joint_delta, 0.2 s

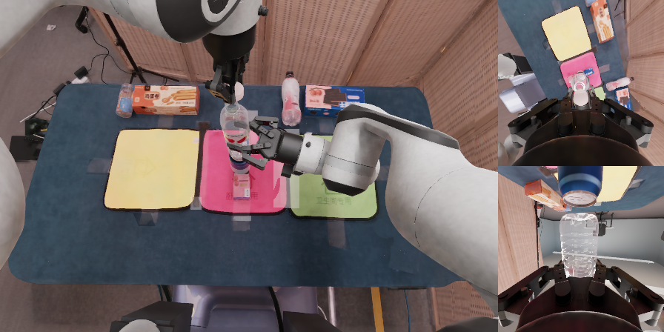R joints -18 18 24 -132 101 104 -16, 533 25 263, 21 98 0, -98 21 0, 50. L joints -19 3 -4 -92 0 95 -141, 535 25 446, 0 0 -100, 96 -29 0, 30. Camera 241 -27 842, 34 3 -94, 8 -100 0

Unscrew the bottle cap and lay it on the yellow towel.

R499509499500500494493499 L517463518454497510537470
